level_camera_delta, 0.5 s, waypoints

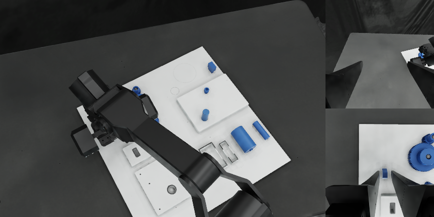R -120 722 302, -17 94 30, 86 -1 51, 22. L -327 468 118, -19 63 75, 97 0 25, 86. Camera 759, -1 90 44, 100 1 0

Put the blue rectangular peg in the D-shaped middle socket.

R501505500500500500480 L500500500500500500501
